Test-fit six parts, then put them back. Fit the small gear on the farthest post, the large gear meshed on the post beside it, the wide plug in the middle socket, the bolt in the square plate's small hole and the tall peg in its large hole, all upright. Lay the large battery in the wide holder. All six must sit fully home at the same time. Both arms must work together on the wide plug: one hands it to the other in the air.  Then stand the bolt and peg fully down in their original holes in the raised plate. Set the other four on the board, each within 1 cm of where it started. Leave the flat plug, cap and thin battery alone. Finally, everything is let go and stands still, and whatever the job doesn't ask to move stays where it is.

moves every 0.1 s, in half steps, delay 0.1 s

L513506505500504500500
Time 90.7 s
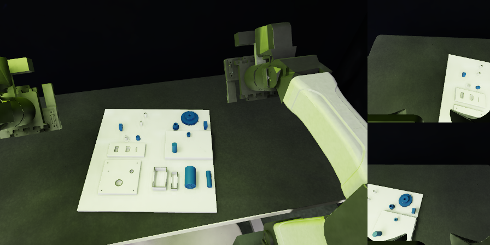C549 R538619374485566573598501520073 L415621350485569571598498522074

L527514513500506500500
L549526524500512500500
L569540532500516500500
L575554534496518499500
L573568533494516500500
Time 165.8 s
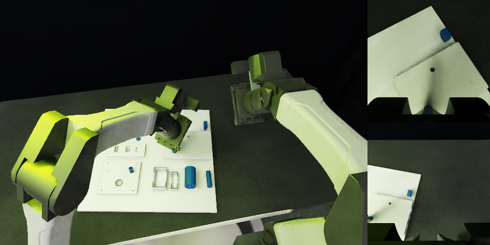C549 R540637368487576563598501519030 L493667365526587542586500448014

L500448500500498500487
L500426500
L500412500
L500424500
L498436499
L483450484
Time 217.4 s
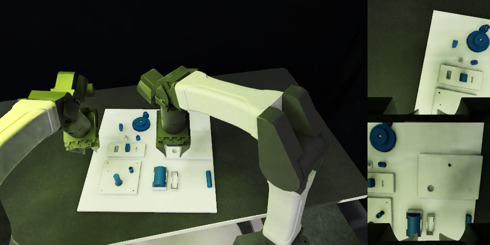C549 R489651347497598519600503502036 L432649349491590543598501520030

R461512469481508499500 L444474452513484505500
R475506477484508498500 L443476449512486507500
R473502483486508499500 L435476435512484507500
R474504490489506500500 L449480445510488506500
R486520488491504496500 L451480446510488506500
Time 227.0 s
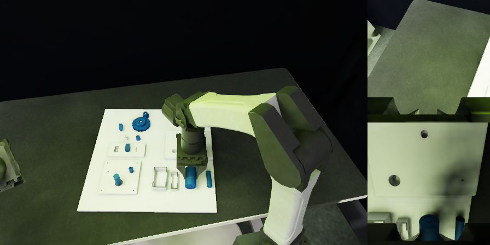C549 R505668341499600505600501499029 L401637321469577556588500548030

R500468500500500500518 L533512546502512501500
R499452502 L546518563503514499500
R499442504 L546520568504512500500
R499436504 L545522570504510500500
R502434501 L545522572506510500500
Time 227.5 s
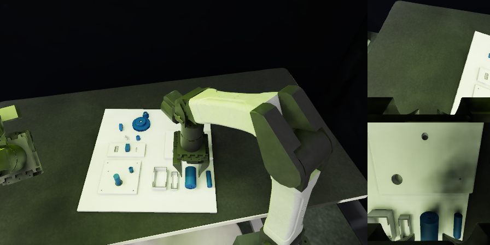C549 R504665341500600504600501499046 L410640332477576561593499536030

R503432497 L548522573506510500500
R503442499 L532516554504506500500
R509450504506500502500 L532514556506506500500
R518458509510500502500 L536512562506508502500
R523460513512498503500 L546514574506512502500
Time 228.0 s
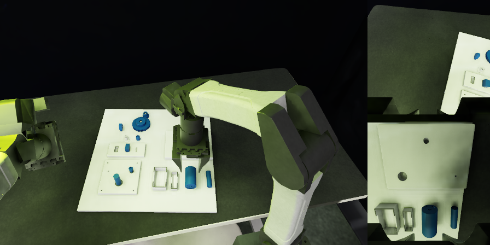C549 R505659341500600504600500499046 L418644342482576563596499528030

R518464514511498504500 L538506561506510500500
R532462522518496503500 L534500565511508500500
R548458532527494502500 L538500571511508500500
R561454542533492503500 L549506582510512502500
R548460536528492500500 L541506564508510501500
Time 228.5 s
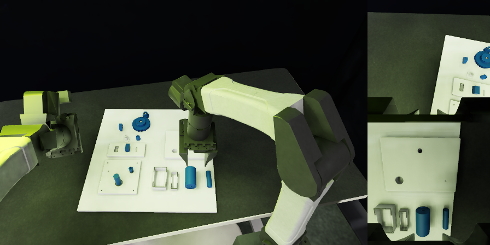C549 R511654345497599513600503501046 L427647354488575565598499518030

R546460542530490501500 L540504561508510501500
R551464544532488500500 L540504568509510499500
R562458549538488502500 L551508583509514499500
R551460540532490502500 L544506563506512500500
R547456545533488503500 L545508559506514500500
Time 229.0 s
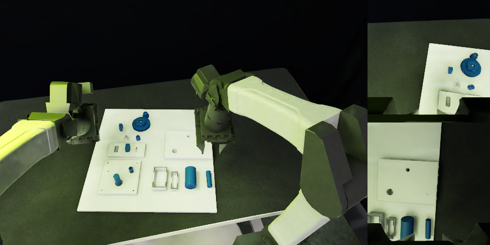C549 R522649353494595530600504506046 L435650365494573568599499510030

R548458547534486501500 L548508564506514500500
R558458549538486502500 L557512579507518499500
R545462537530490501500 L545512559506516500500
R539460537532488502500 L546514557506516500500
R538460541532486502500 L550514559504518500500
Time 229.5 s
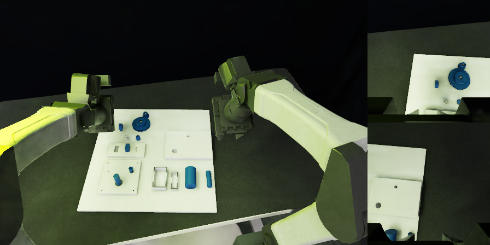C549 R531644361493589546599502511046 L442652375498571570600499503030

R546458542535484503500 L562516576506522500500
R538460535529488503500 L552514558504518500500
R521464528525488503500 L554516554504520501500
R509470521518488503500 L554516558504520501500
R510474517516490504500 L564520573504522501500
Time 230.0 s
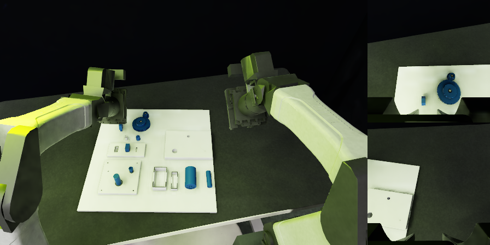C549 R538640367489581557599501517046 L451654388505569572600500494030

R511478511514494503500 L552520553502518501500
R507478505512496503500 L552524547500520500500
R499480502509496504500 L555524550500520500500
R498482499507496503500 L560526560502520501500
R498484499506498502500 L549528539499518502500
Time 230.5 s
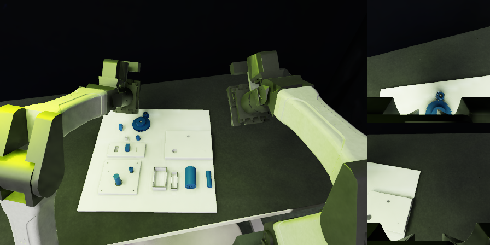C549 R540639368487579560598501519046 L459656399511567574599500485030

R499486497 L542530523497516501500
R501486498 L537528521496514500500
R501492498 L527536519497512501500
L520546508495510502500
L515552495493508501500
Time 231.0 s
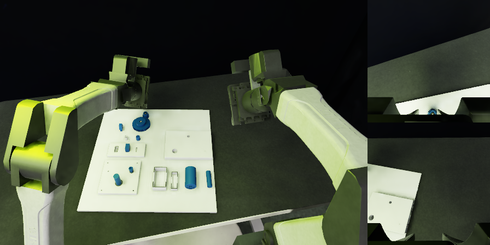C549 R540637368486578562598502520046 L464658406516565574598500479030

L515554495493506501500
L513552494495506502500
L514554493495506502500
L513554490495506502500
L511558489493504501500
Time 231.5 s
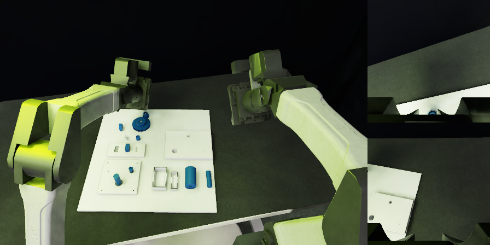C549 R540637368486577562598502520046 L465660407516565574598500478030

L512560487493504501500
L512556487493504501500
L510550487493504501500
L511544489493504501500
L511542489493504501500
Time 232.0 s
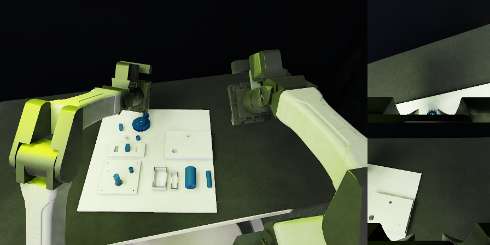C549 R540637368486577562598502520046 L465663407517565574598500478030

L509542488493504501500
L510542487491504501500
L508538486491504501500
L507528488493504501500
L503512493
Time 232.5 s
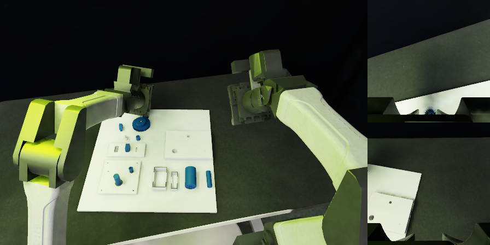C549 R540637368486577562598502520046 L466668405517567572597500477030

hold
L499494502
L499494502
L497494501
L499496502
L499496502
L499494502
L499494502
L499496502
L499496502
L499494502
L499494502
L499494502
L499494504
L499494504
L500494504
L501494503
L501494503
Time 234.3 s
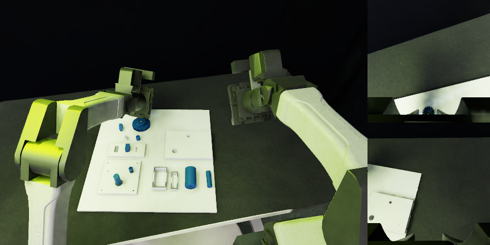C549 R540637368486577562598502520046 L466669405518568571597500476030

hold
hold
L499496502500500500470
L499496502500500500470
L500494500500500500484
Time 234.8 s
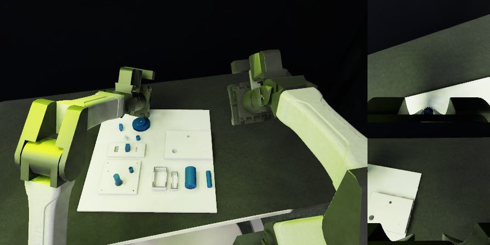C549 R540637368486578562598502520046 L467668405518568571597500476013

L500494500500500500488
L500468500500500500488
L500442500500500500488
L500418500
L498404499
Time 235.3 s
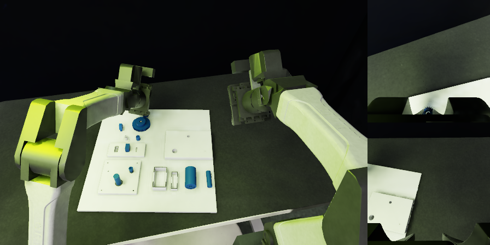C549 R540637368486578562598502520046 L467665405517570570597500476013

L498412499
L499426497507500499490
L514452486505504498490
L529472477503506499490
L553486465503512499490
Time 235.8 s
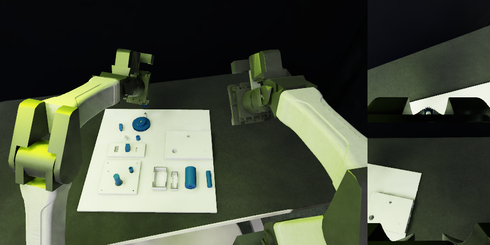C549 R540638368486578561598502520046 L467654406518567572597500476013

L577492453503516499490
L590496448503520499490
L591496455505520498490
L585494461508518497490
L578492462510516496490
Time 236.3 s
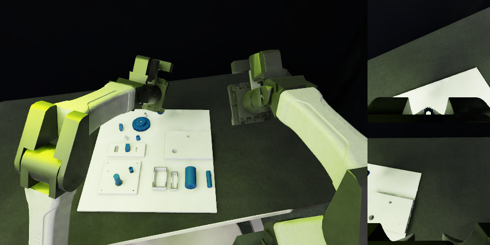C549 R540638368486578561598502520046 L484657397527568568593500463013

L566482468510514496490
L557474475511512494490
L535494488510506496490
L514514493506502496490
L500528494
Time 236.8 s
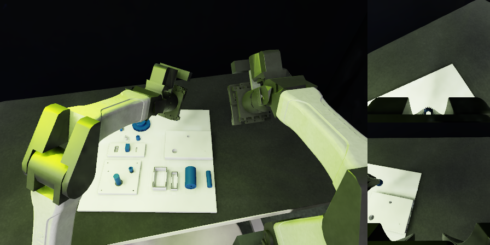C549 R540638368486578561598502520046 L495658393533566567590500456013

L496536494500498500490
L497536497
L499538497
L497544497497498501490
L495546496
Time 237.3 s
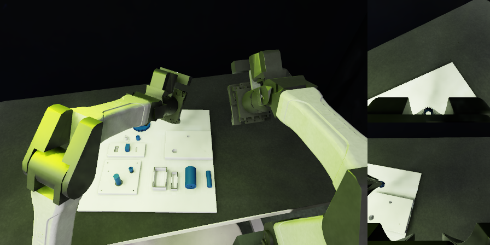C549 R540638368486578561598502520046 L495661392533566568590500456013

L493548495
L494550493
L495554491
L495556491495498502490
L495552491494498504490
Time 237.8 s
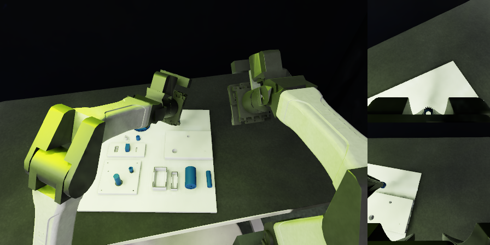C549 R540638368486578561598502520046 L495663393533566568590500456013

L494544493495498502490
L494538493
L494534493
L494534493
L495534491
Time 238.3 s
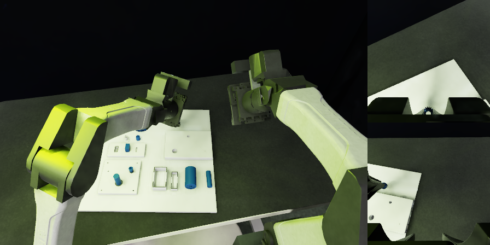C549 R540638368486578561598502520046 L495665393533566567590500456013

L495532491495498502490
L496524494
L496510499
hold
L499504497
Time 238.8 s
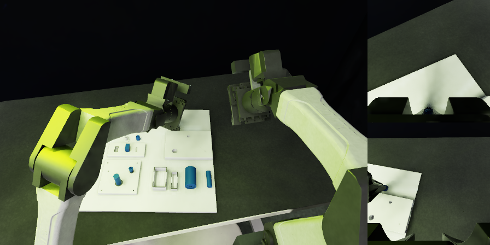C549 R540638368486578561598502520046 L494668392533567566590500456013

L499504497
L499504497
L499504497
L499504497
L499504497
hold
L499502497
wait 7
L499494497499502502518
L499486497499502502518
L498466495499502502518
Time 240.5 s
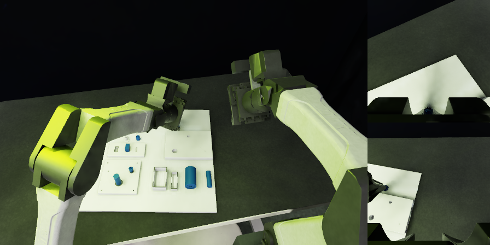C549 R540638368486578561598502520046 L494669391532568566590500456031

L498442499
L500420504
L501400507508500497500
L492400499510498496500
L481402493513494494500
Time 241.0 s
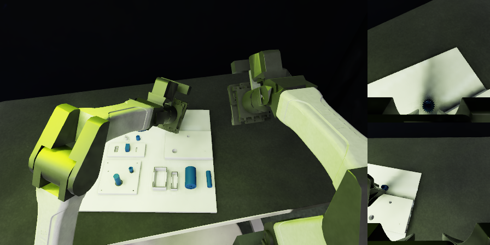C549 R540638368486578561598502520046 L492668388530573561590500457031

L461404480513488494500
L442416468511482494500
L426426464510476496500
L445434482510480496500
R492502503 L447434483512480496500
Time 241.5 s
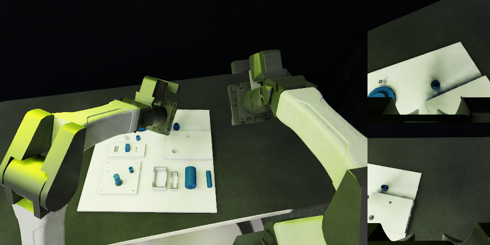C549 R540638368486578561598502520046 L482662380524574563593500465031

R483504506502496501500 L446432478513480494500
R475506509 L433434463513476494500
R475504509 L442432477513480494500
R458506520506492502500 L444430480515478495500
R444510527507490503500 L442434477513478494500
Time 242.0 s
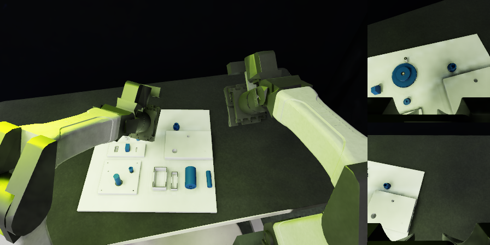C549 R537639368484579560597502522046 L471658372516574565597500476031

R430514535509488504500 L431440462510476496500
R440508532509490504500 L442444473510480496500
R438504536511492504500 L440444472512480496500
R434504541514492503500 L439446469512478496500
R422504544514490503500 L431448457510476497500
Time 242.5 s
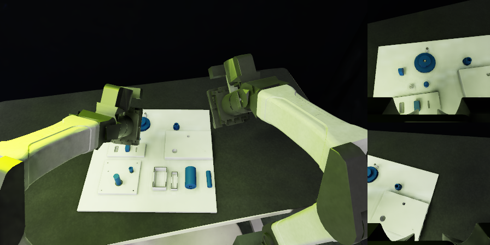C549 R525645371479579558595503531046 L459655364508575566599499488031

R432498542513490505500 L442448468510480497500
R432490546515492506500 L441448470510480497500
R425484552519490507500 L439452465509480499500
R415484557520488508500 L428456454507478499500
R425484548518490509500 L439458463507480499500
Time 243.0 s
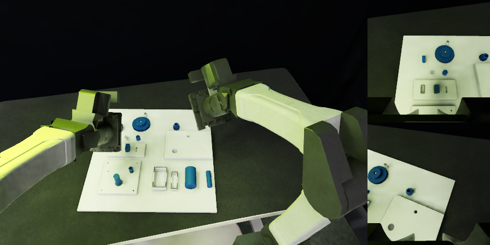C549 R513650375474579556592502539046 L447651355499575566600499502031

R426486546516490509500 L441458464507480499500
R422486549516490509500 L440460461507480499500
R410488552516488509500 L431462451506478500500
R422488544516490509500 L441464459506482500500
R424490541515488510500 L443462460506484500500
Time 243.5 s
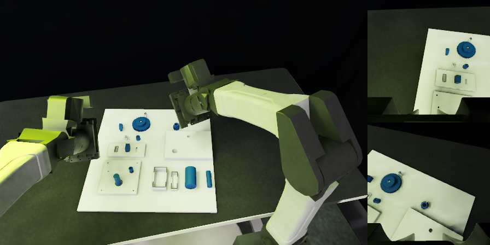C549 R499654380468577556588502547046 L434647346490576564599500516031

R423490542515488510500 L442464457506482500500
R410490548515486510500 L430464448506480500500
R418488543513488510500 L446466457506486500500
R415488539514486508500 L448468458506488500500
R415490539514486508500 L448470458504490501500
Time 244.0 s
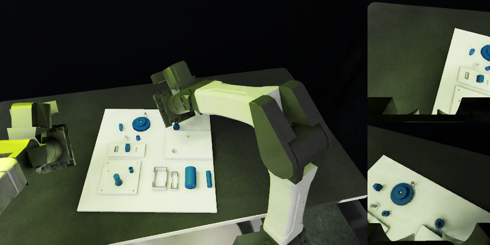C549 R488657385464575555585502552046 L421644338480576562595500531031

R408494543514484508500 L440470450504488501500
R421494535512484507500 L450470458504490501500
R420496533512484507500 L452470457504492501500
R417494536512482509500 L451470457504492501500
R409494539513482510500 L444466456506490502500
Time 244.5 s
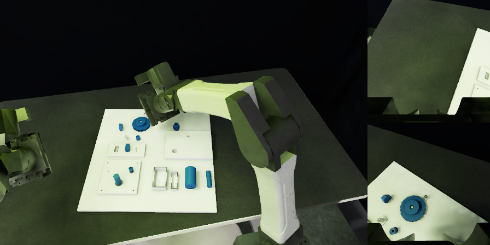C549 R476661391459573554581502558046 L409642328473579556590500544031

R422492529512484509500 L457464468507494505500
R434492521510486508500 L470462479509500506500
R441490519510486506500 L474460485510502506500
R451486519510490506500 L481458494513504505500
R462498515509492506500 L486456503514504508500
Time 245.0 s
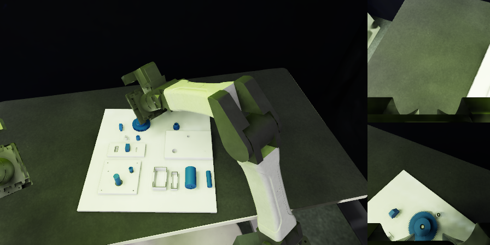C549 R466663394454571553577502564046 L401643320469581550586500552031

R473508509507492505500 L497456514514508508500
R475510509507494505500 L498456516516508509500
R477512508507494505500 L497456518516506509500
R479514504507494505500 L495456517516506509500
R481516503505494504500 L496460516514504508500
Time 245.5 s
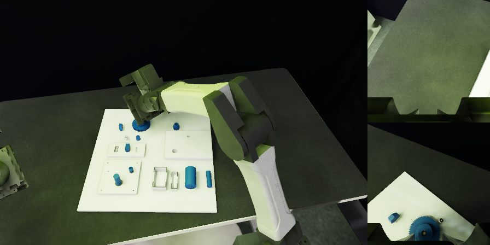C549 R465665396453570554577502564046 L401641320469580552586500551031

R483518500503494503500 L497474512510504506500
R483522500503494503500 L498490506505502504500
R486524499503496503500 L499500504
R486520499 L499502504
R487516499 L499502504
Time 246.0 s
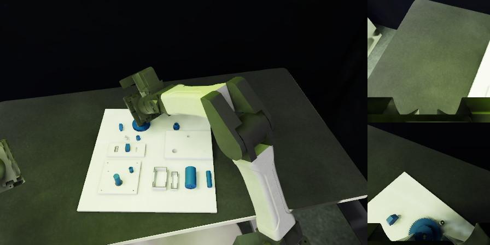C549 R464667396452569554576502564046 L400637321468577556587500549031

R489516496
R489516496
R489516496 L500504500
R489516496 L501504498
R491516494 L501506498
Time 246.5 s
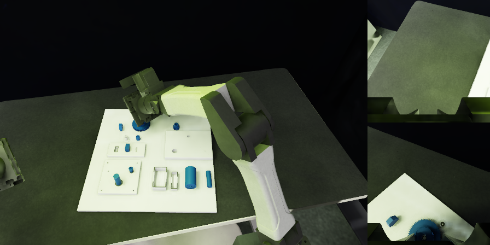C549 R464667396452568555576502565046 L400637322468576557587500549031

R491516494 L499506497
R494516493 L499506497
R495514491 L499504497
R498502495 L499506497
R499496497 L499506497
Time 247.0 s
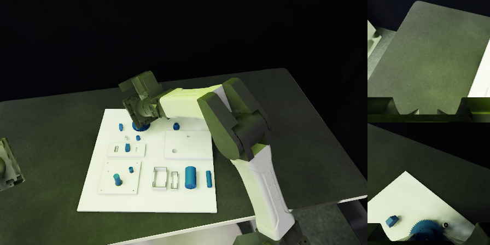C549 R463669396451568555576502565046 L400637322468576557587500549031

R499494497 L501504498
R499496497 L501504498
R501496498 L501504498
R499496497 L501504498
R501496498
R501496498
R499496497
R499496497
R501496498
hold
R501496498
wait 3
R497494497
R495492496503500499500
R495492496
R495492496
R495492496
R495492496
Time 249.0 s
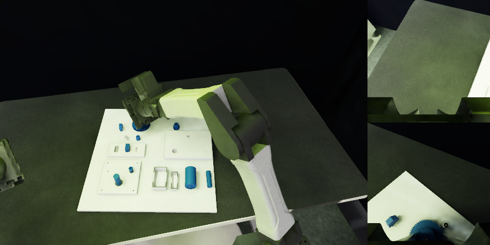C549 R463669396452568555576501565046 L400637321468576556587500549031

R495492496
R495494496
R495494496
R496494499
R496494499
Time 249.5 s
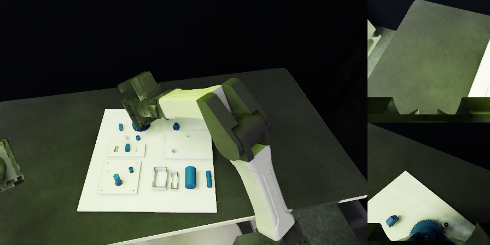C549 R463669396453568556576500565046 L400637321468576556587500549031

R496494499
R496494499
R496494499
R496494499
R496494499
R496494500
R501494507
R509496516
R509494516
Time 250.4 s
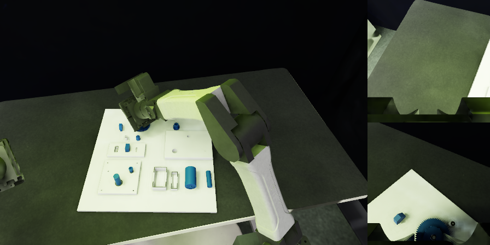C549 R461669393451569553574501567047 L400637321468576556587500549031

R509496514
R506496513
R504496510
R503496510
R503496510
R503496510
R503496508
R501496507
R500498504
hold
R500494500
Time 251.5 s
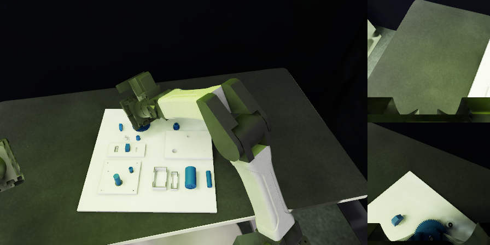C549 R461669394451568554575501566047 L400637321468576556587500549031

R500488500
R500470500
R500452500
R500442500
R500436500
R503460499
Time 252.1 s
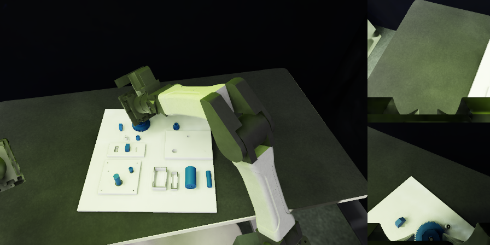C549 R461661395450566556575501566047 L400637321468576556587500549031

R507490499
R510516497495500496500
R512528498493500495500
R510540497495500496500
R509550495495500496500
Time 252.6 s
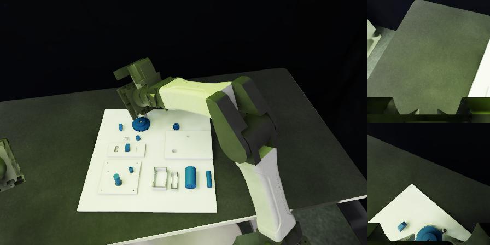C549 R461657397449565557575501566047 L400637321468576556587500549031

R507554494495500496500
R504554495493500495500
R501550498495500496500
R501554498495500496500
R504560495494500493500
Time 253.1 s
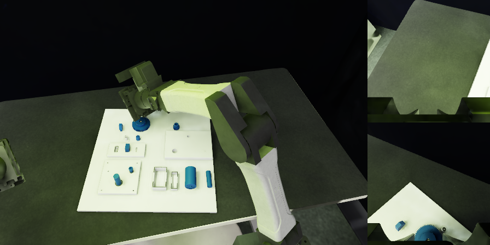C549 R461659397449564558575501566047 L400637321468576556587500549031

R505568493492500493500
R505570493492500493500
R505570493492500493500
R506568491490500492500
R506562491490498492500
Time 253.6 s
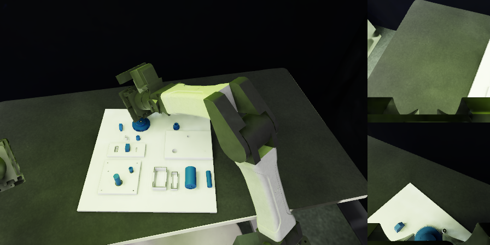C549 R461661397448563558575501566047 L400637321468576556587500549031

R504558491490498492500
R506556491490500492500
R506558491490500492500
R506552491492500493500
R506534491493500495500
